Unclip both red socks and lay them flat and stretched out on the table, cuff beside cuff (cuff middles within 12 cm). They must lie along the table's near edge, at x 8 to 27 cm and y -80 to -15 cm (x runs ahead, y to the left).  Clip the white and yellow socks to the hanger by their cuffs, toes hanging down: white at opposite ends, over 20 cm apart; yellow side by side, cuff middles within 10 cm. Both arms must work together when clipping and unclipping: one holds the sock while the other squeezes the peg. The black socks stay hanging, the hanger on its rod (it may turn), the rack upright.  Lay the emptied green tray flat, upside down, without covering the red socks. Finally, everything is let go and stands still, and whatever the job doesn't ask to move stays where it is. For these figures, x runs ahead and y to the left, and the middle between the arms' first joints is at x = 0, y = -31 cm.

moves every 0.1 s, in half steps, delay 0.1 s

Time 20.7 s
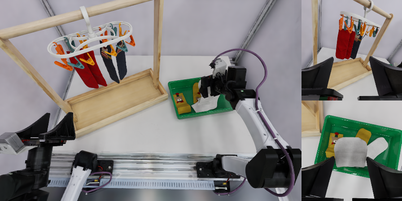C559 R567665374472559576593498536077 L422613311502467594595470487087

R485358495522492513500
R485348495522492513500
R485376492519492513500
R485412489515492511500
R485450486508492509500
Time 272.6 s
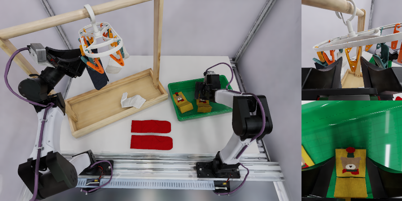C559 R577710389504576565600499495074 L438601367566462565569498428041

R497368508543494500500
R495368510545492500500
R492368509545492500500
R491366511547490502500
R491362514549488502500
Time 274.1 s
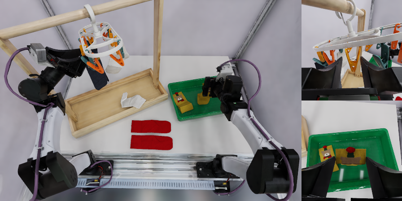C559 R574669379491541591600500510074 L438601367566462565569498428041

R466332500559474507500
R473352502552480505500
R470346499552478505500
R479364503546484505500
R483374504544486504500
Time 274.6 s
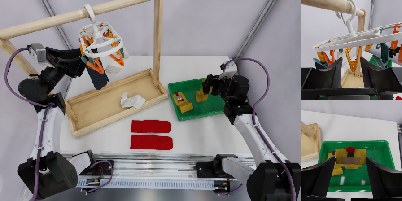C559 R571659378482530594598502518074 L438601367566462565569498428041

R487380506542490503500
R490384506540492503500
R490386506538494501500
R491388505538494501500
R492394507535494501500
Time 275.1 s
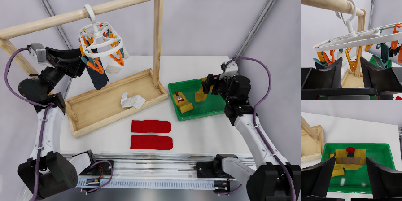C559 R570656378479526594598502521074 L438601367566462565569498428041

R495414507530496501500
R498452507518498500500
R500488506506500500500
R501506504
R503512503
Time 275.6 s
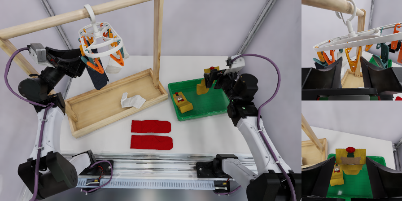C559 R569642378477510597597498524074 L438601367566462565569498428041

R501514502
R501514502
R501512502
R501512502
R501510502
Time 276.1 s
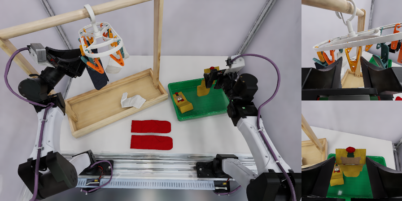C559 R569643379477511597597499524074 L438601367566462565569498428041

R502508499
R502506499
R502506499
R502506499
R500506497
R500504497
R500506497
R499504498
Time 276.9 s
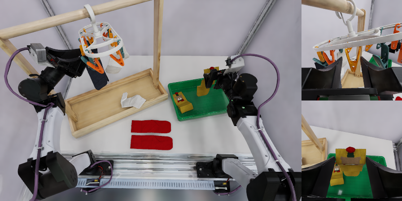C559 R569643379477512597597499524074 L438601367566462565569498428041

hold
hold
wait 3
R472496490504492502500
R443494478510486505500
R431492472512484505500
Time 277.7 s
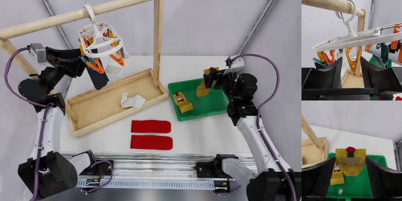C559 R567644378475512596597500525074 L438601367566462565569498428041

R416486467517480507500
R418476470521482506500
R428474475521486506500
R427474474521486509500
R427472474521486509500
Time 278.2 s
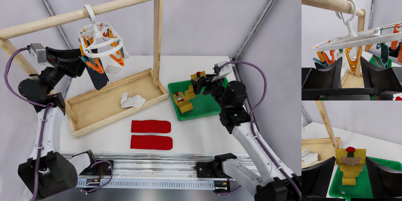C559 R551644372462506592592500538074 L438601367566462565569498428041

R431474475521488509500
R427472474522486510500
R427472474522488510500
R431472475522488510500
R428472475520488511500
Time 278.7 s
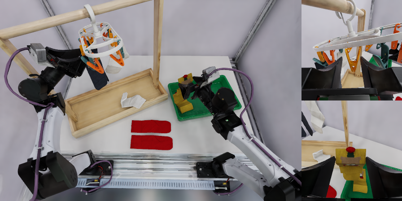C559 R535641366450497587587500550074 L438601367566462565569498428041

R426474479522490513500
R429482482519492513500
R425480483519492513500 L501498502
R426476485520494514500 L504496502
R430472484522496513500 L505496503
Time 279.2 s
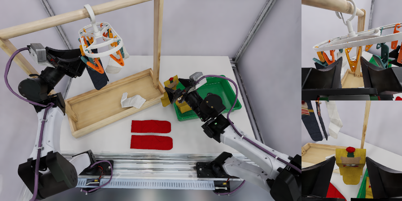C559 R517639361441486579580501560074 L438601367566462565569498428041

R427470484523498514500 L507494505
R427466484524498516500 L507492505
R430462487523500517500 L507490505
R429456485524500519500 L508488503
R426442485527500522500 L511484504
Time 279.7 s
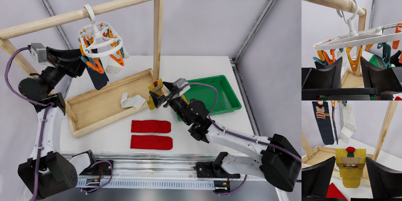C559 R502641357437480575576500565074 L438602368565462566570496428041

R429430485528498523500 L510482502
R426430485529498525500 L510480499504500502494
R426434482528498523500 L510478496507500502494
R429438482525498523500 L510478494507500502495
R426442482525498523500 L512476492507500502492
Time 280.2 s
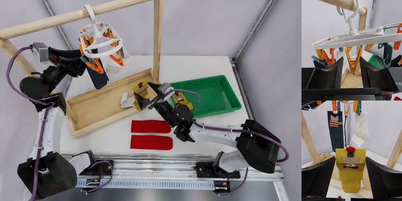C559 R483637354435467568573499569074 L439602368565463566569495428036

R426440485525498523500 L512476490507500502494
R438446490523500520500 L511476488507500502495
R435450493521500519500 L512474487508500503492
R432450495521500519500 L512474484508500503494
R439452497519500518500 L514474483508500503495
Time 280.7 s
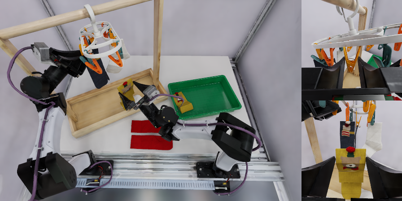C559 R469632353437454563571499570074 L440603369565463566569494428025

R432460498520502517500 L514474483508500503490
R430462502520504517500 L514474483508500503494
R440462504517504517500 L512476484507500502492
R437468504517504514500 L511476488507500502489
R437468507516504512500 L509478489507500502494
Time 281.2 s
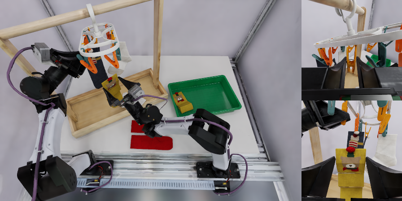C559 R456628355441445559571499571074 L441602367566464566569495428020

R453468504513504512500 L509478489508500501490
R453476507512502508500 L509478489508500501494
R458482507511502506500 L508478491508500501494
R464480507511502506500 L503480492507498502494
R466486513510502505500 L500482494506498500504
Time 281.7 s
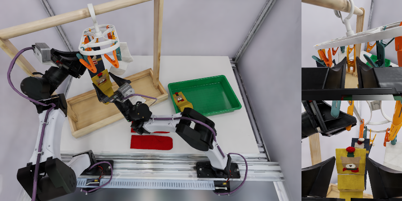C559 R447624358446437556572500570074 L442601367566463565569496428019

R472492514507502502500 L500488497
R471488515507502502500 L500494500
R474494510507502499500
R474498510506502498500
R475504511506500495500
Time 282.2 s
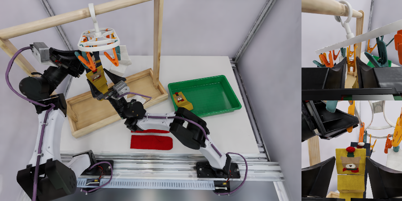C559 R443621359450432554572502569074 L442599366566462565570497428019

R475504514505500493500
R475506517505500493500
R475504517505500493500
R478506514505500493500
R481510511503500492500
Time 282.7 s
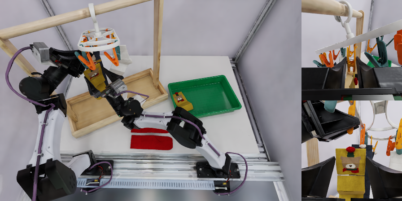C559 R441619361452431553572503569074 L442599366565462565570497428019

R484510506503500492500
R485510505503500492500
R487508503503500492500
R485508505503500492500
R488508505503500492500
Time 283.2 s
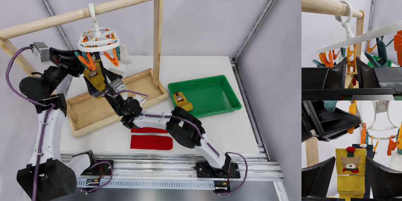C559 R440620362451431553572501569074 L442599366565462565570497428019

R493508504503500495500
R496504501
hold
hold
R502496499
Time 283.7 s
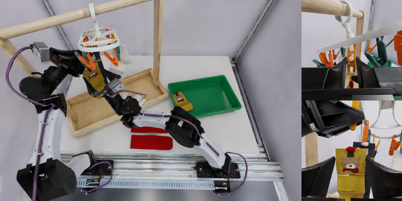C559 R438621363448432552572498569074 L442599366565462565570497428019

R502496499
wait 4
R503492500498500501490 L500500500501500502490
R504486502
R504480502
R505474503
R505474503
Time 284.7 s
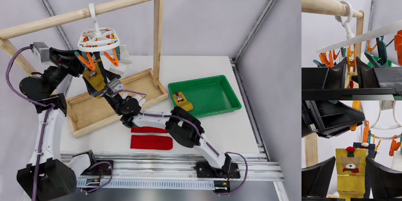C559 R438621363448432552572498569073 L442599366565461565570498428019

R508470503
R510466505
R511466504
R514460504
R515456503
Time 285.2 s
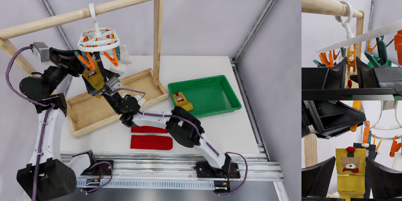C559 R437620364447433553572498569073 L442599366565461565570498428019

R515454503
R516454500502498506490
R517454498502498506490
R517456496501498507490
R517458496501498507490
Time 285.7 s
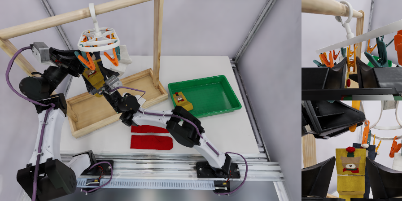C559 R437620365447434553572497569073 L442599366565461565570498428019

R516456494501498507490
R519456494501498507490
R516458494501498507490
R513468494502498506490
R506490498
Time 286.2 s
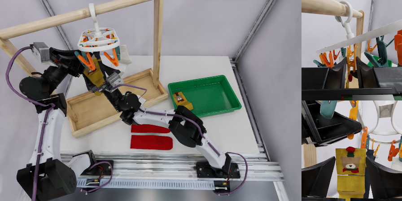C559 R439614364448432552572499570073 L442599366565461565570498428019

R496510501
R494518502
R494518502
R494518502
R494518502
R495516504
R494518502
R494516502
R495516504
R495516504
R495516504
R494514502
R496514501
R496510501
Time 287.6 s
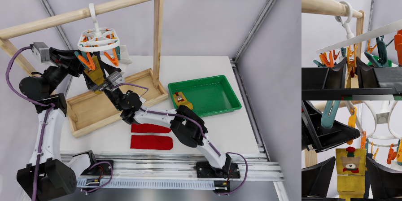C559 R440613364449431551571499570073 L442599366566461565570498428019

R500504500
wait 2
L499504498
L496506498
L494508500
L494512500
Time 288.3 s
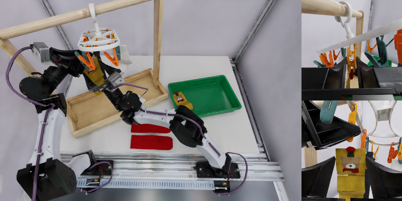C559 R439614364448432552571499570073 L442599366566461564569499428019

L493516501
L490518501
L490520501495500497490
L491520502492500497490
L494522502492500497490
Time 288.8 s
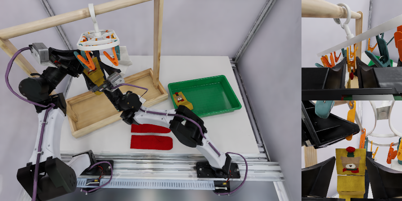C559 R439614364448432552571499570073 L441598365567460563569502428019

L494524505492500497490
L494522505492500497490
L495522504492500497490
L495520504493500495490
L497512503
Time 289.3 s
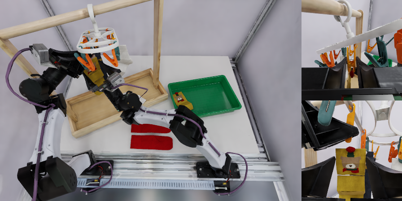C559 R439614364448432552571499570073 L441600366567462564569499428019

L498504501
hold
hold
hold
hold
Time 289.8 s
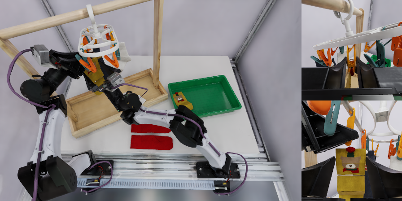C559 R439614364448432552571499570073 L441601366566462564569498428019

hold
hold
hold
hold
hold
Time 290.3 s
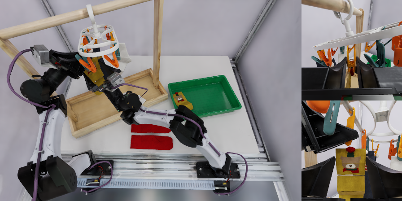C559 R439614364448432552571499570073 L441601366566462564569498428019

L498500501
L498502501
L497504503
L497506505
L497506505
L497506505
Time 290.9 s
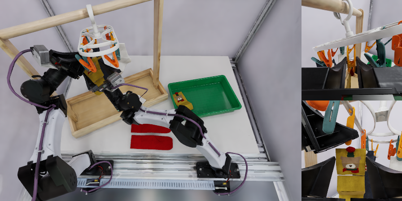C559 R439614364448432552571499570073 L441601366566461564569499428019

L497506503
L497504503
L497506503
L497506503
L497506503
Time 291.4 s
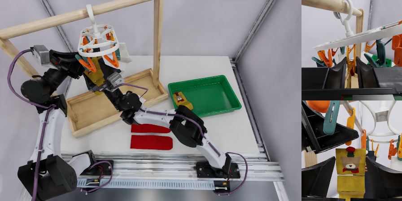C559 R439614364448432552571499570073 L441601366566461564569499428019

L497504503
hold
hold
hold
hold
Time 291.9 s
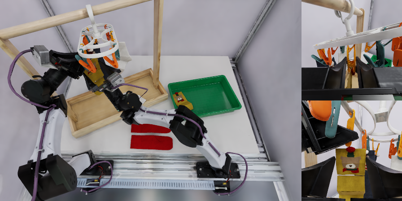C559 R439614364448432552571499570073 L440602366566461564569498428019

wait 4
L500502500
L500506500
L500508500
L500510500
L502510499
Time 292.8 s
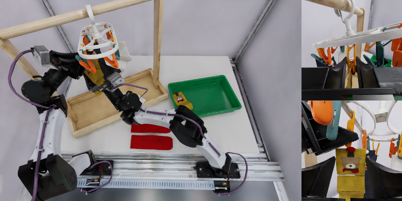C559 R439614364448432552571499570073 L440602367566461565569497428019

L502510499
L503508497
L503508497
L503506497
L505506496
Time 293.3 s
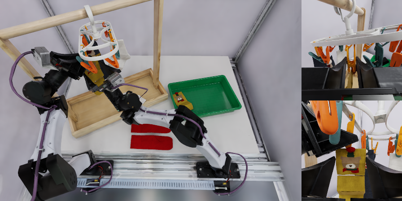C559 R439614364448432552571499570073 L440603367565461565570497428019

L505504496
L503506497
L503506497
L503504497
L503504497
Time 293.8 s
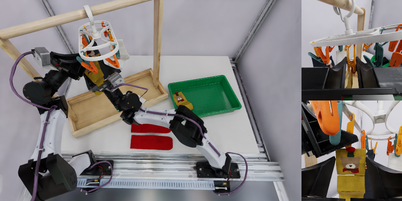C559 R439614364448432552571499570073 L440603367565460565570498428019

L504504499
L503504497
L503504497
L503502497
hold
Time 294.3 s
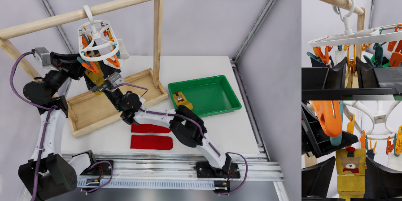C559 R439614364448432552571499570073 L440604367565461565570498428019

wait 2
L503502500
L501504502
L503508503
L503510503
L504510505
L505510503
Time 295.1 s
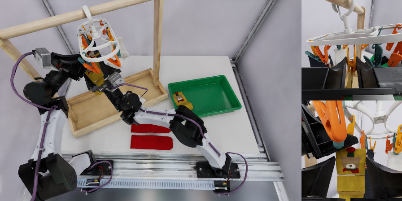C559 R439614364448432552571499570073 L440604367565461565570497428019

L505508503
L503506503
L501506504
L501504504
L501504504
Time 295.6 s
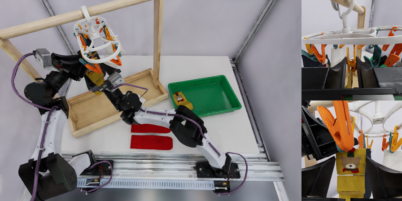C559 R439614364448432552571499570073 L440605367565461565570497428019

L503504503
L503504503
L501504502
hold
hold
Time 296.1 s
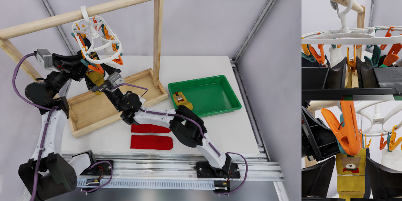C559 R439614364448432552571499570073 L440605367566461565570498428019

hold
hold
hold
hold
hold
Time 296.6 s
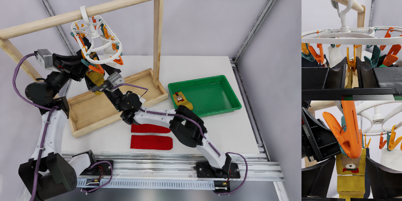C559 R439614364448432552571499570073 L440606367566461565570498428019

hold
hold
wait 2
L500498500500500500509
hold
hold
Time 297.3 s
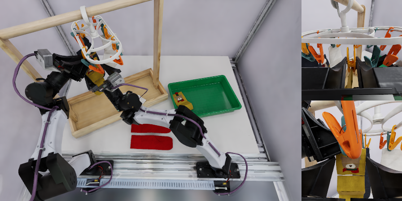C559 R439614364448432552571499570073 L440606367566461565570498428019

hold
hold
L500498500500500500514
hold
hold
L498496501500500500490
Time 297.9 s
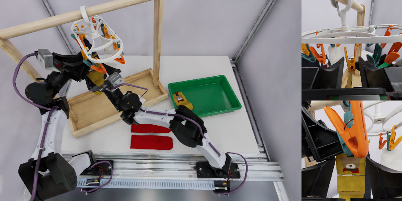C559 R439615364448432552572499570073 L440606367566462565569498428032

L498496501500498500491
L498496501500498500492
L498494501
L498494501
L499494498
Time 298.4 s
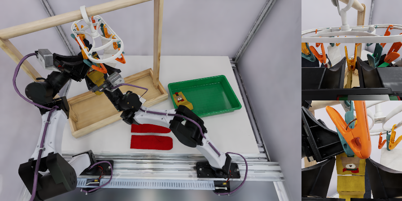C559 R439615364448432552572498570073 L440607367566462565569496428023

L499492498503498500504
R500496497 L499492498503498500505
R500496497 L499492498
R500496497 L500492497
L500492497
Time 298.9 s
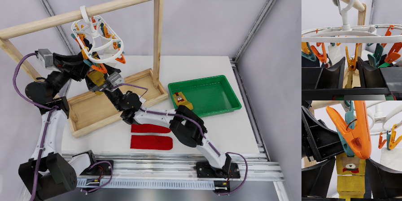C559 R439615364448432552572498570073 L440607367565462566570496428027

L500492497
L500492497
L502494496503500500506
L502492496503500500506
L502494496503500500505
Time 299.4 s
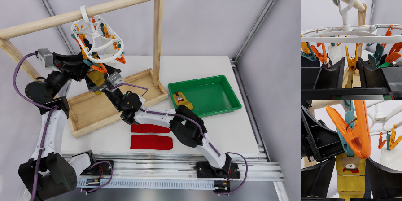C559 R439615364448432552572498570073 L440606367565462566570497429032

L500494497
L500496497
L502496499
L502496499503502500506
L502496499503502500506
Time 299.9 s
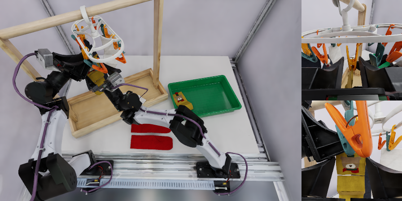C559 R439615364448432552572498570073 L440606367565462566570497429034

L502496499503500500505
hold
hold
hold
L495498494
